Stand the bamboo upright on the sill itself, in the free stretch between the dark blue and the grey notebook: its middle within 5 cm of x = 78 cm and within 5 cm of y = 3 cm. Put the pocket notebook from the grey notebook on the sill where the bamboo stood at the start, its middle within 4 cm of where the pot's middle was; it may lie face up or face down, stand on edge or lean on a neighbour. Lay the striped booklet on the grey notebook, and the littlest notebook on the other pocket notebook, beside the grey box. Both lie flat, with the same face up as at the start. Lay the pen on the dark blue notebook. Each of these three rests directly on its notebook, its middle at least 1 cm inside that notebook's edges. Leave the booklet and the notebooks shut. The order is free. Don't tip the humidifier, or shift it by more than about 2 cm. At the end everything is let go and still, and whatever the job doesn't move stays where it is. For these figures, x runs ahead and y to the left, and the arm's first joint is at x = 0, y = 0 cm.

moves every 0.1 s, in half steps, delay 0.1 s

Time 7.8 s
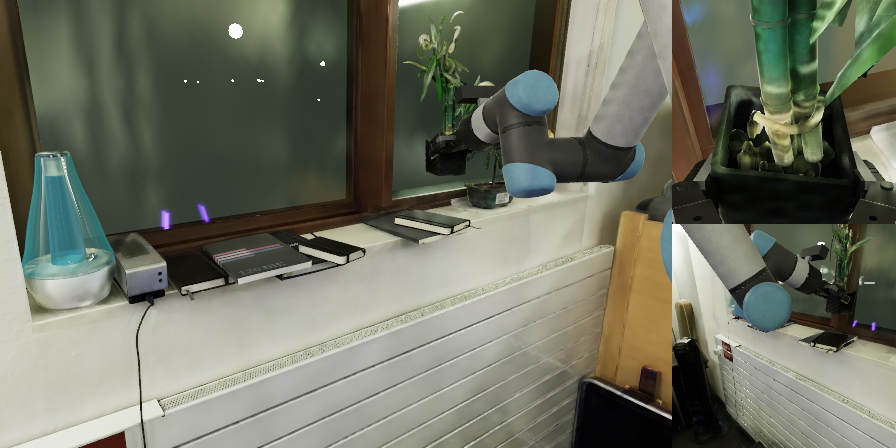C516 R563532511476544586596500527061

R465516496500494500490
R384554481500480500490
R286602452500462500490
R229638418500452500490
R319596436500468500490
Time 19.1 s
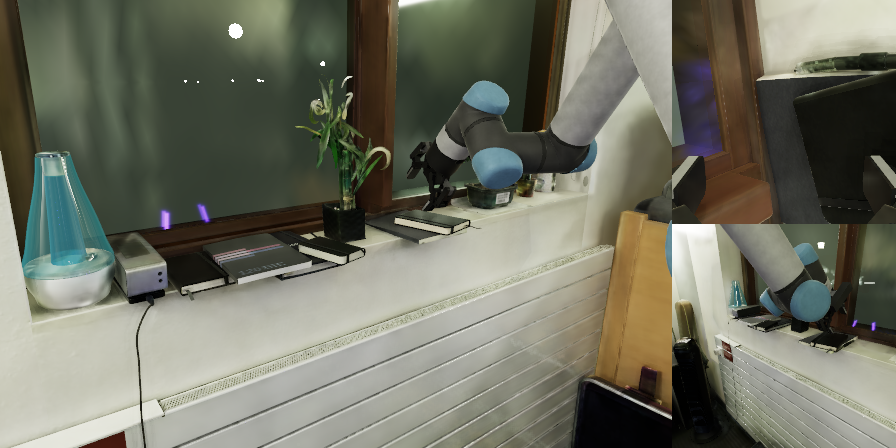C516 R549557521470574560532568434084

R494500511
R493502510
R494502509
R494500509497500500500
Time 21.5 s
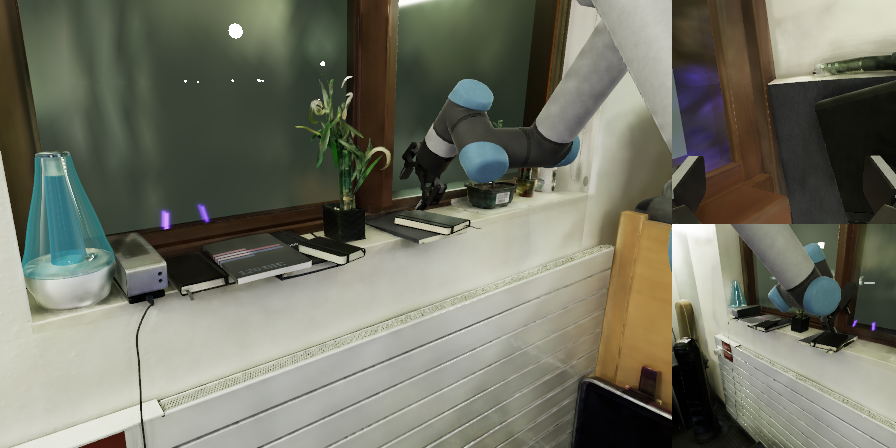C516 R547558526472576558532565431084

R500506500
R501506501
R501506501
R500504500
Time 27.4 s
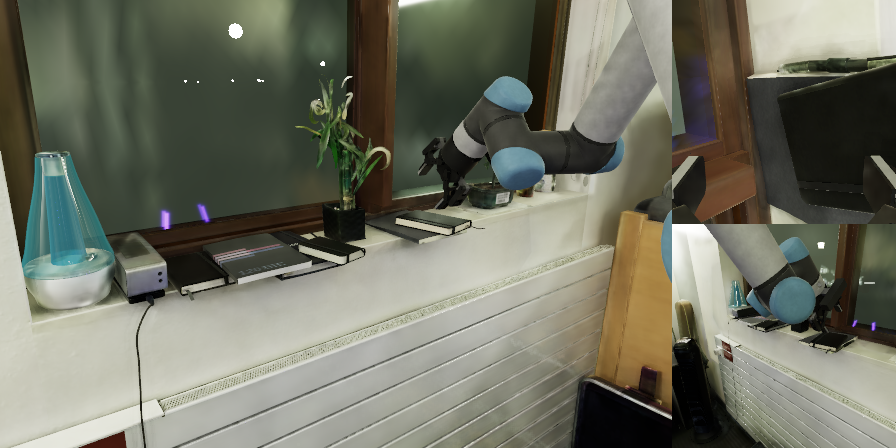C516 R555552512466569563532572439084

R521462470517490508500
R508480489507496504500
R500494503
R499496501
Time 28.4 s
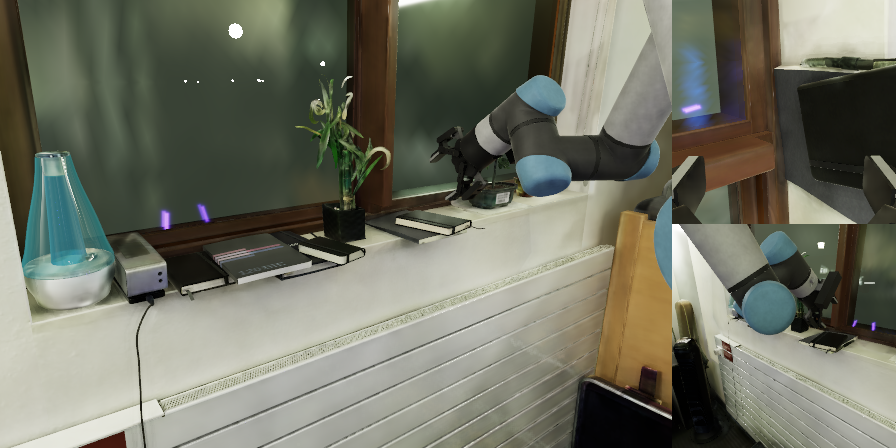C516 R559546507459561568531579448084

hold
R504508496501498501500
R520528483504492504500
R539554463507484507500
R553572440511478511500
R559572420514476514500
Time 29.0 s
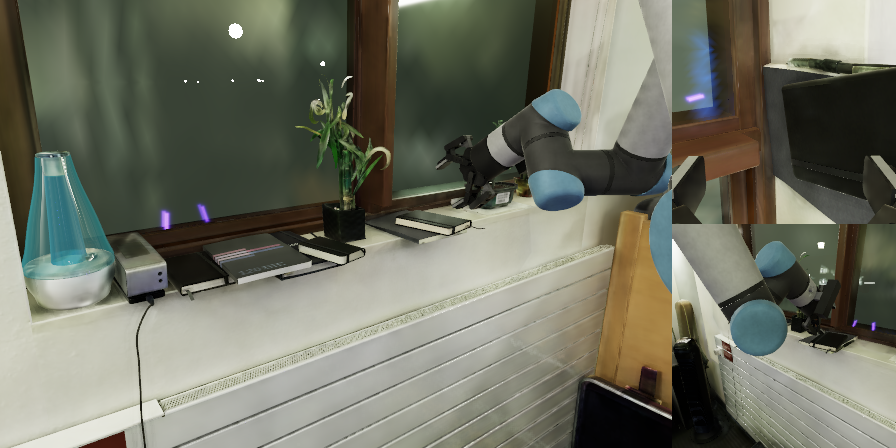C516 R563551503453557567532582453084

R555560408517476517500
R546542405517478514500
R532526416517482511500
R518512442513490507500
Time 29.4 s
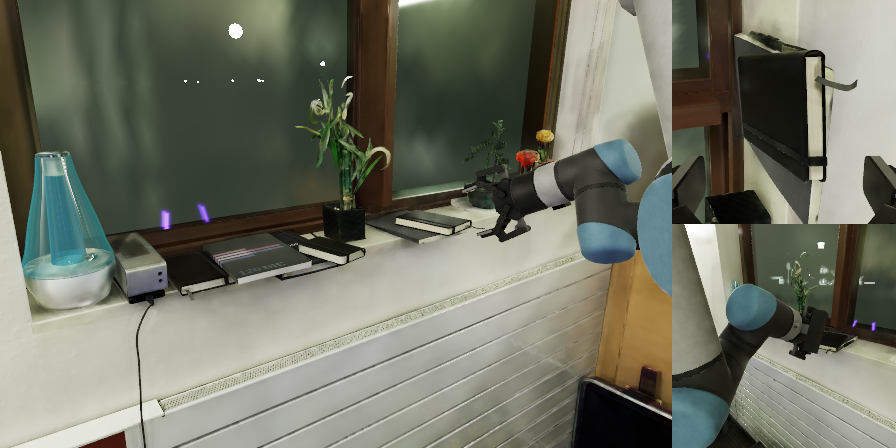C516 R573560487438545565530590467084

R508508472504496504500
R501506490
R500506497
hold
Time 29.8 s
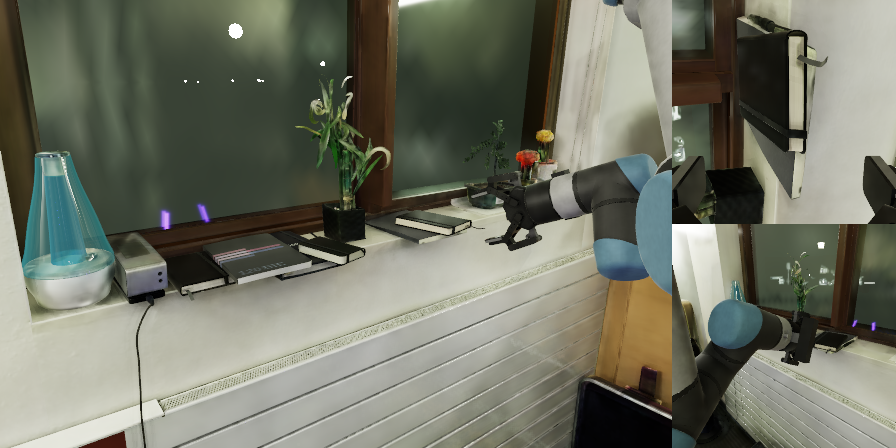C516 R574561482435541565529591471084

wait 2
R500504503501500501500
R497506514504504501500
R495510531510508504500
R488514544516512507500
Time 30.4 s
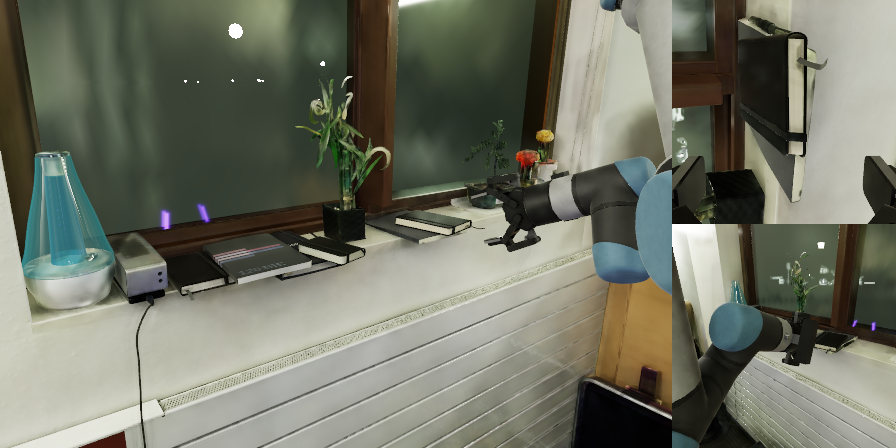C516 R574562484436539566528592472084

R483520548520514511500
R476522544521514515500
R472524534524514518500
R470522521526512522500
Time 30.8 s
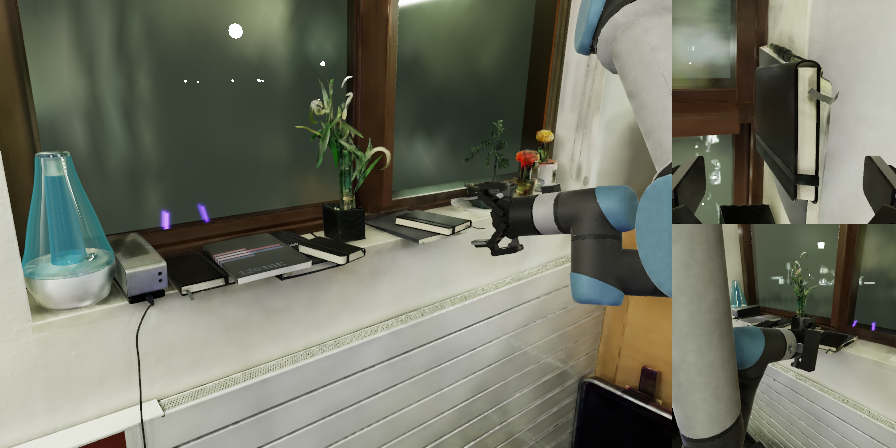C516 R571565492440525575519597482084

R470524507524510524500
R473522496521506524500
R476518490517504520500
R484512490510502513500
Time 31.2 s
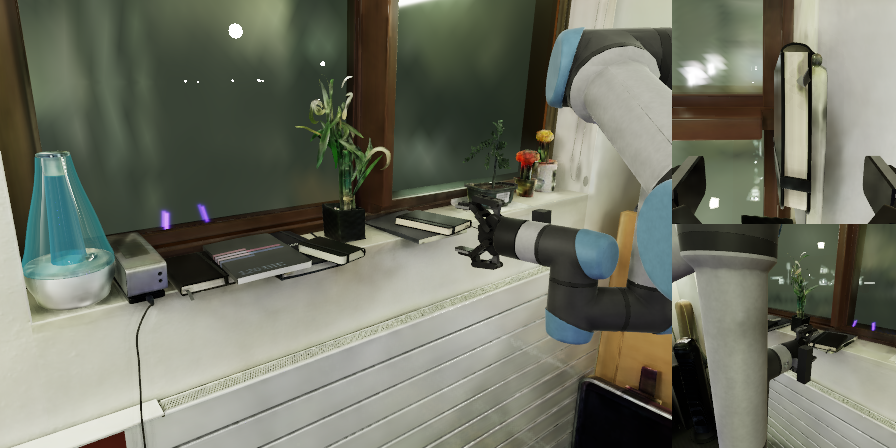C516 R566568493442505581504600496084

R493506496504502504500
R497504500
hold
hold
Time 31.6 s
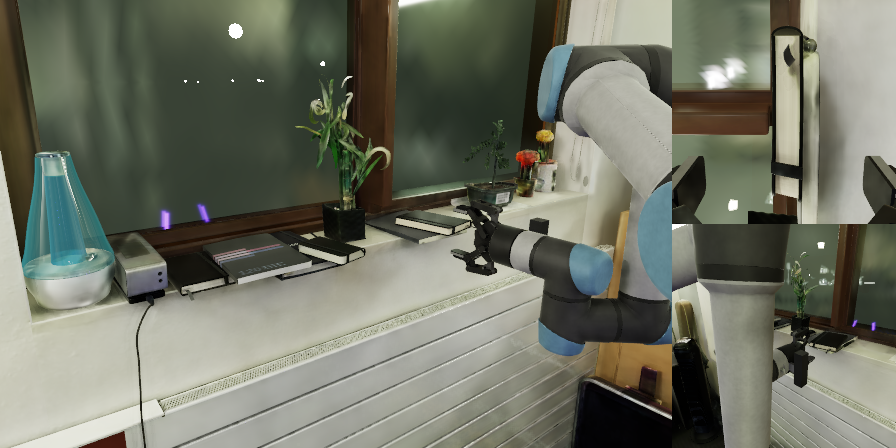C516 R564569492443500582500600500084

hold
hold
R499502501500500500460
R499500501500500500460
R499500501500500500460
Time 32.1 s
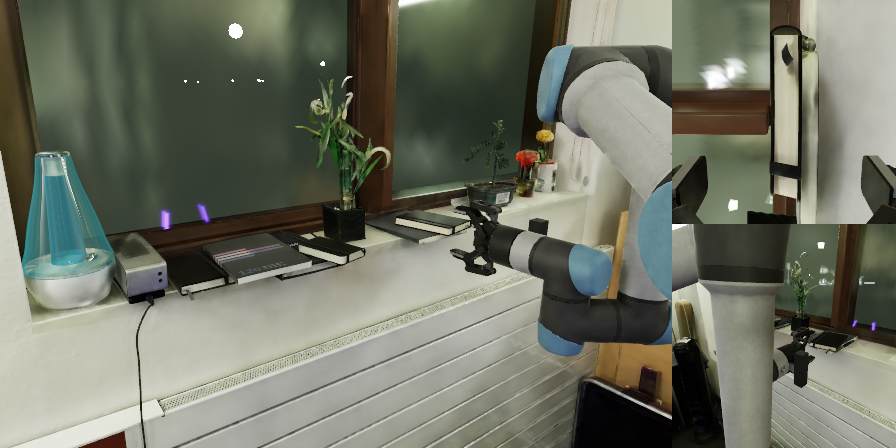C516 R564569492443500582500600500074

R500500500500500500460
R500500500500500500460
R500500500500500500460
R500500500500500500474
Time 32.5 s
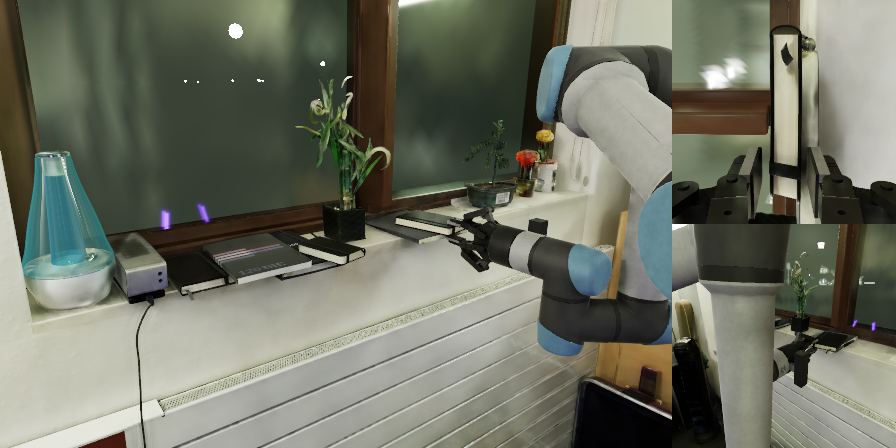C516 R564569492443500582500600500021

R500500500500500500483
R500500500500500500483
R503476503500500500483
R504454504
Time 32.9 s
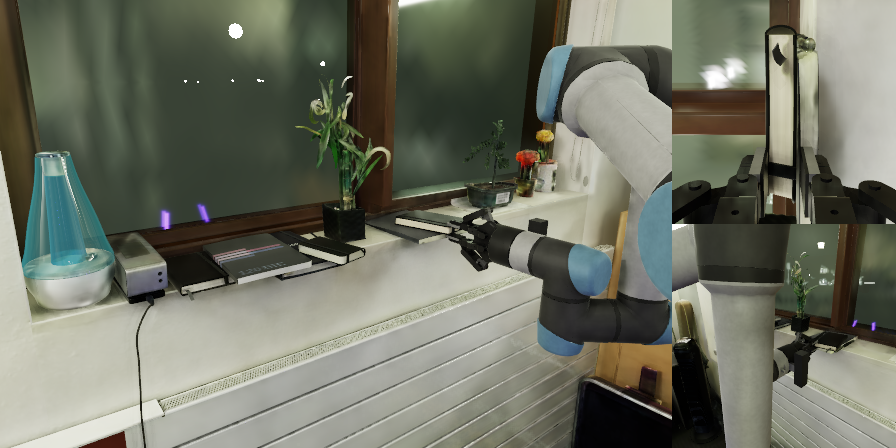C516 R564569492443500582500600500017

R517428523
R530420541
R541420555
R544426558
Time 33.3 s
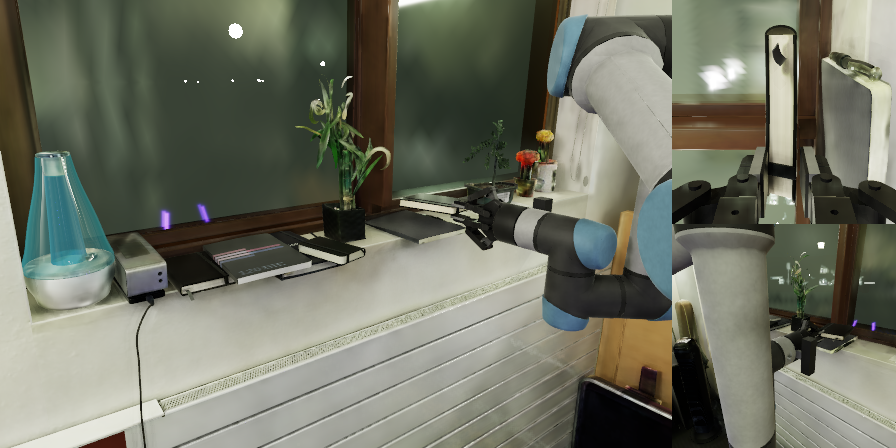C516 R568558497443501582500600499017

R528454537
R513476515
R500494500
R500494500
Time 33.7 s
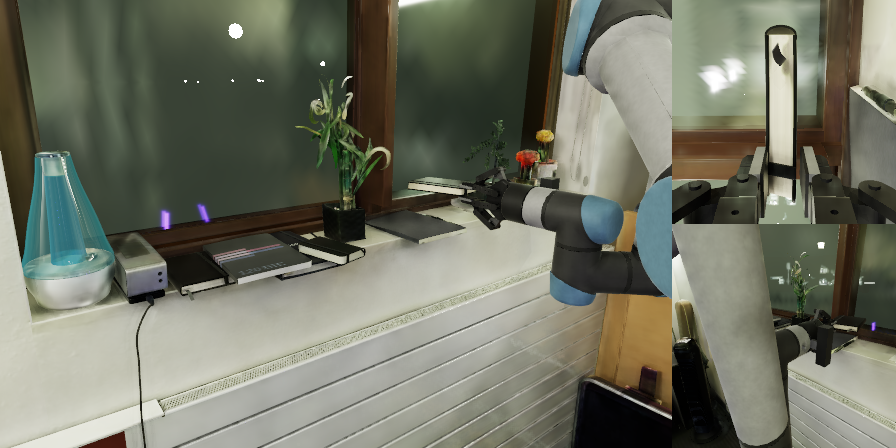C516 R572551503443501582500600499017

R500494500
R500496500
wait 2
R511516523500502500490
R534560568500510500490
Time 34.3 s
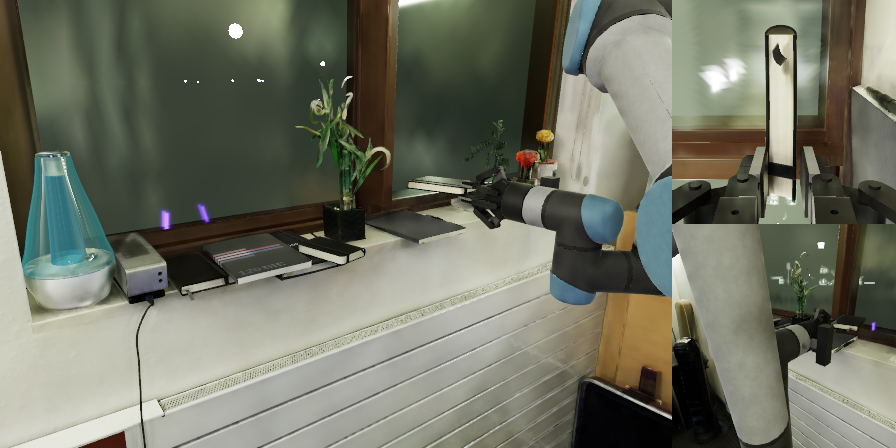C516 R572551503443500582500600500017

R556600606500516500490
R551598596499516501490
R530556549499508501490
R510520513
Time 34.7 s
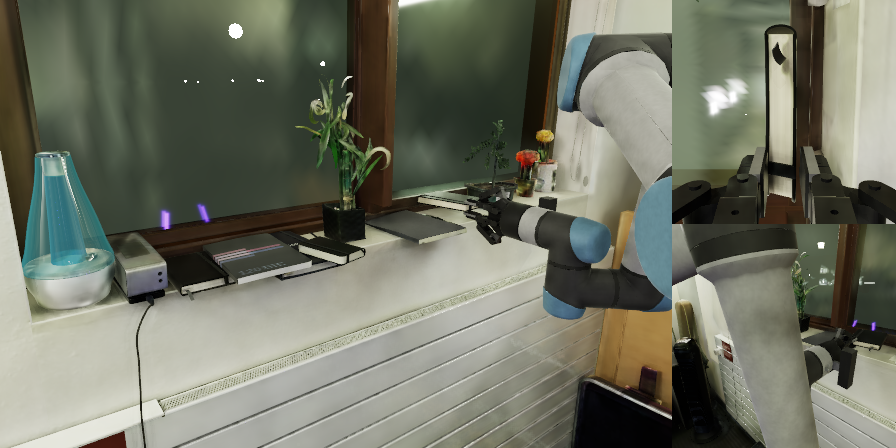C516 R580564519449500586500600500017

R503508500
R500508500
R500506500
R500504500
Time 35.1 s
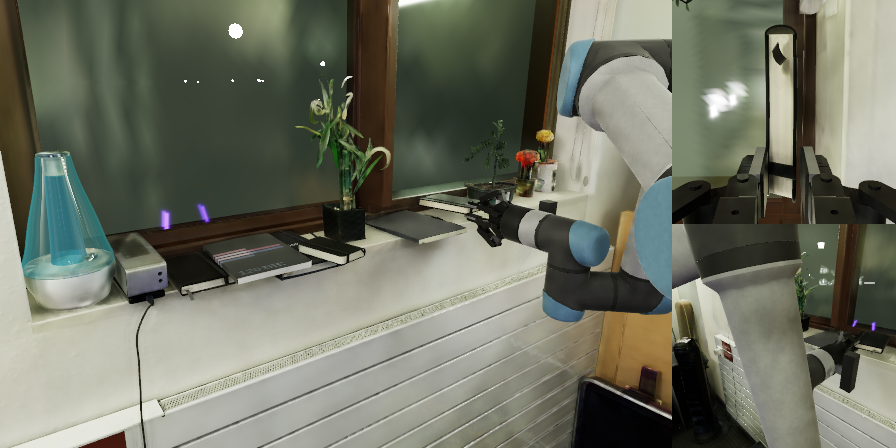C516 R580566519450500586500600500017

hold
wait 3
R499506501
R499510501
R497512503
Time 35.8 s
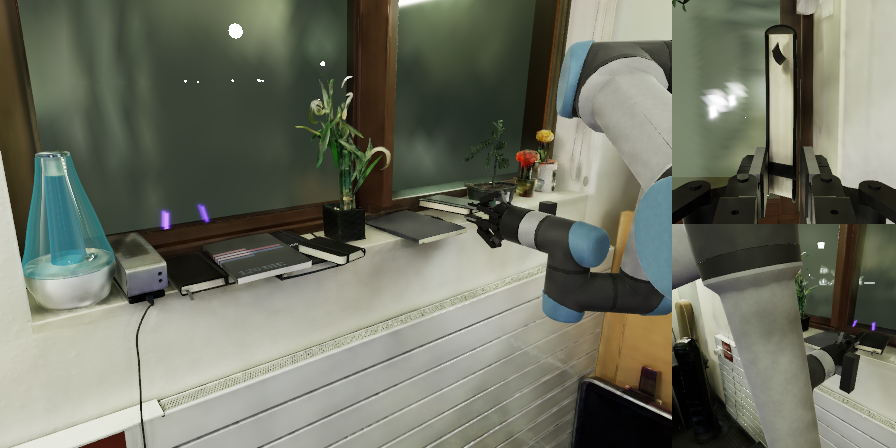C516 R580566519450500586500600500017

R499510501
R499510501
R499510501
R497508503
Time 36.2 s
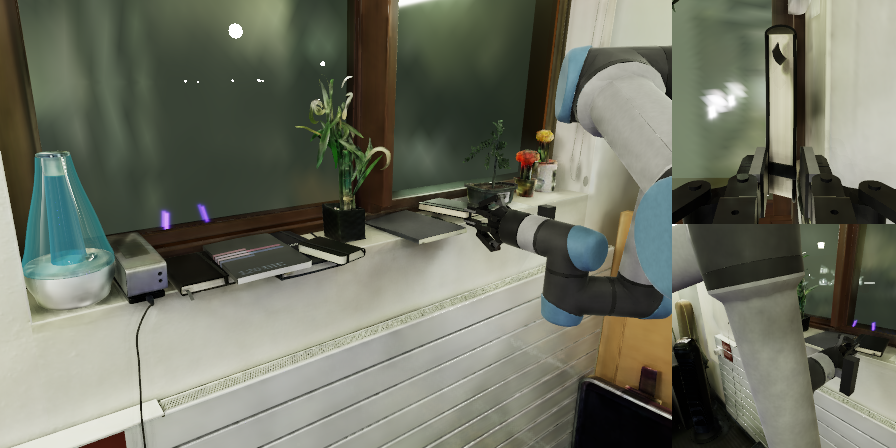C516 R580568520450500586500600499017

R497506500
R497506500
R497506500
R499504501
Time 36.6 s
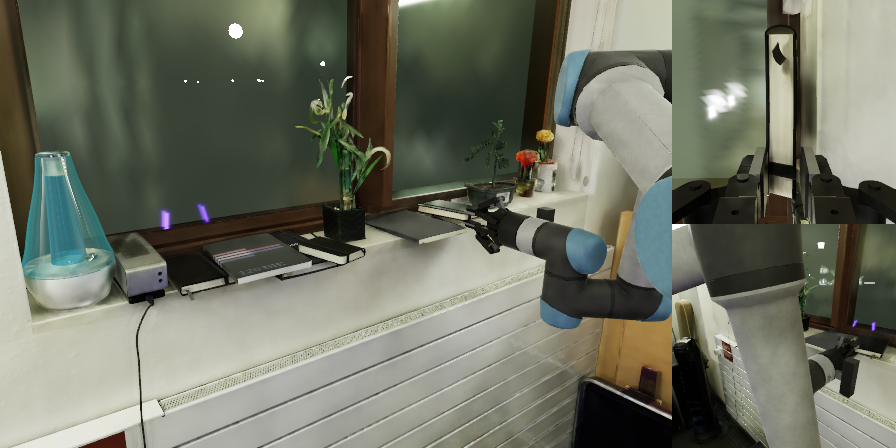C516 R580570520450500586500600499017

R497504500
R497504500
R497506500
R499506501
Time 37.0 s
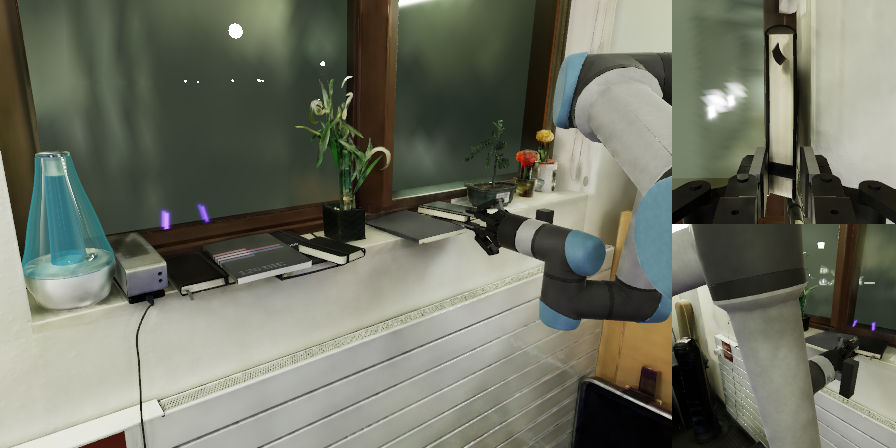C516 R580571520450500586500600499017

R499506501
R499504501
R497504500
R497504500
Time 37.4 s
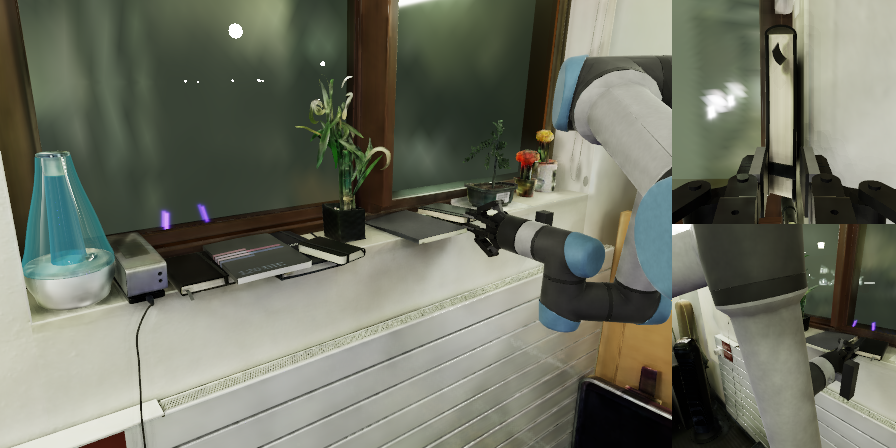C516 R580572520450500586500600499017

hold
hold
hold
hold
R500500500500500500540
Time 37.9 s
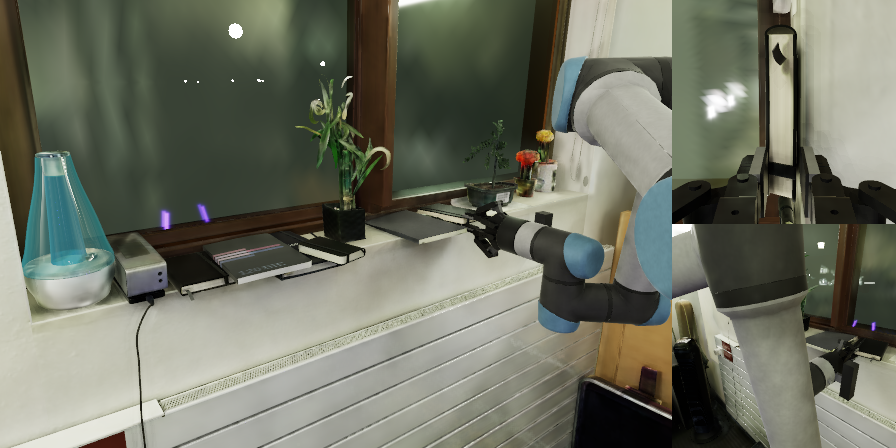C516 R580572520450500586500600499017

R500500500500500500540
R500500500500500500540
R500500500500500500540
R500500500500500500540
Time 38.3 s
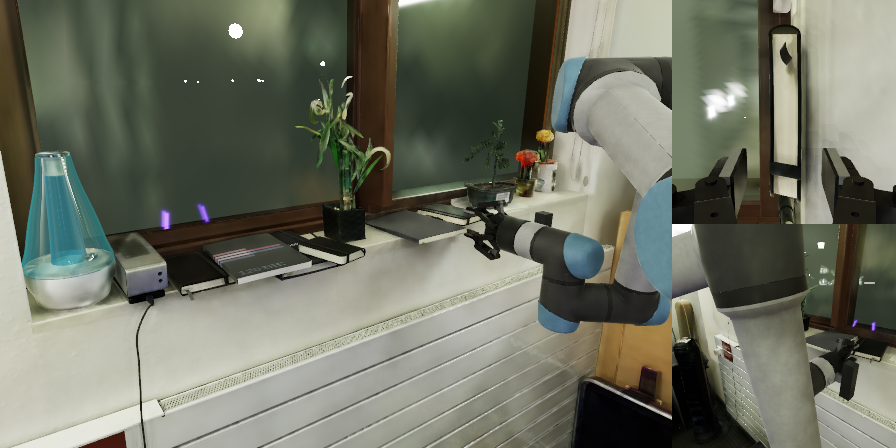C516 R580572520450500586500600499048

R500500500500500500530
R510482482500500500517
R520464463
R511432446493504496500
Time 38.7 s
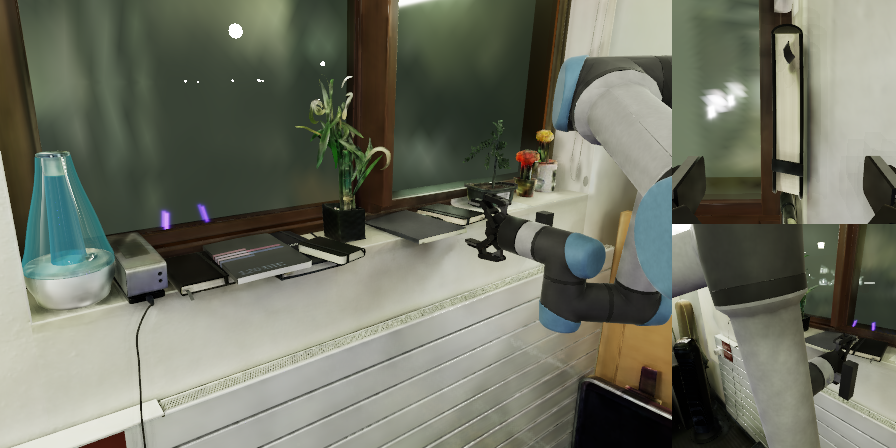C516 R580571519450500586500600499084

R497414443486506492500
R477398444477510489500
R469396449476510487500
R462396451476512487500
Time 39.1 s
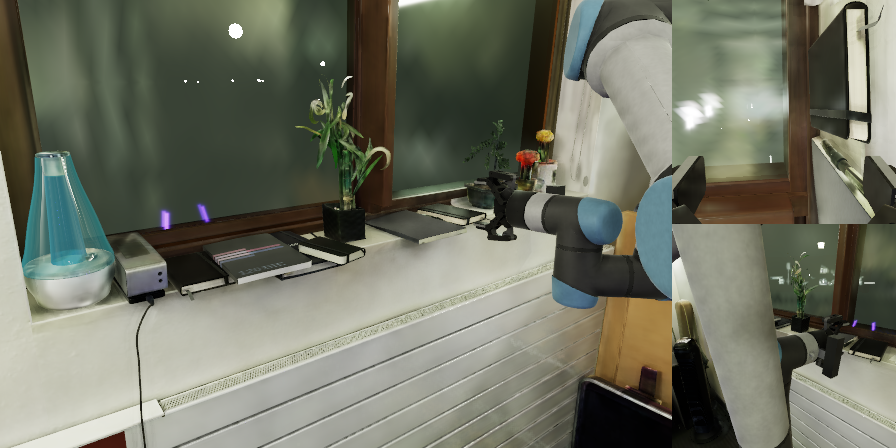C516 R579556509454512588504599489084

R462396451476512487500
R463398449474512489500
R462396448473512487500
R463400449474512486500
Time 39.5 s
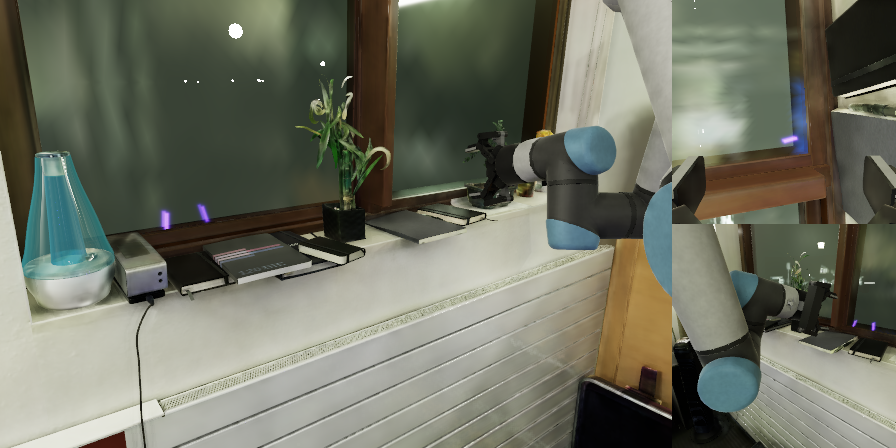C516 R572538500462530588510595472084

R464402451476510487500
R477438469486506492500
R490472484494502497500
hold
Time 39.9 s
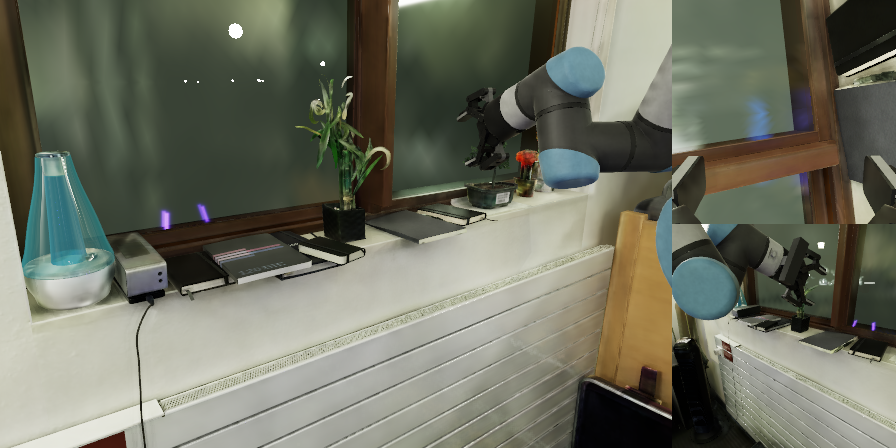C516 R567524493469543585514590459084

hold
hold
R491502494
R465512490497500500500
R425528479494498500500
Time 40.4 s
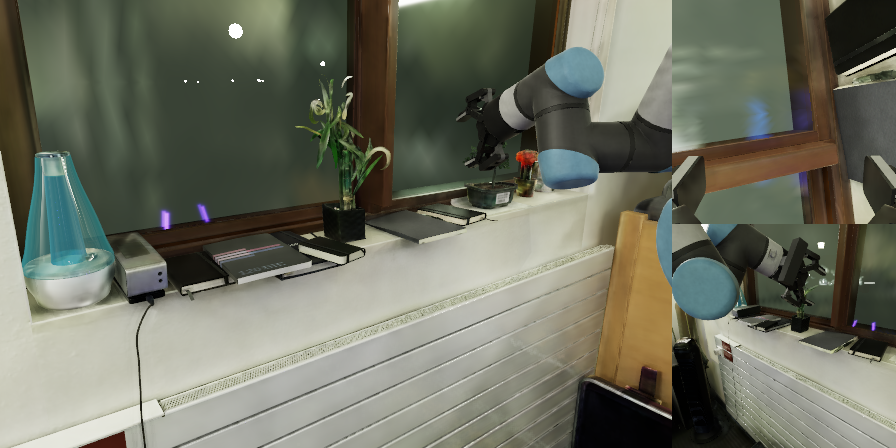C516 R566524493470543585514590459084

R384544464493496501500
R353554444492496500500
R328562423493496499500
R314568401493496499500
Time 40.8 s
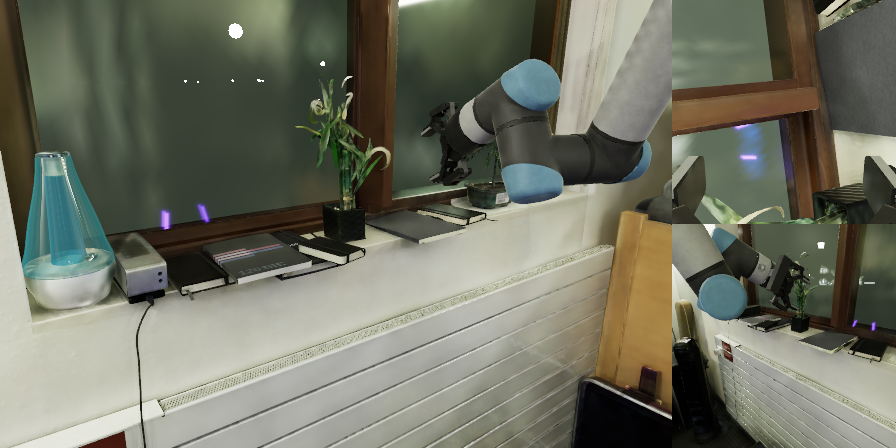C516 R544532485468547582515588456084

R308572375496496499500
R313572354496496499500
R324568337500494497500
R344564328501494499500
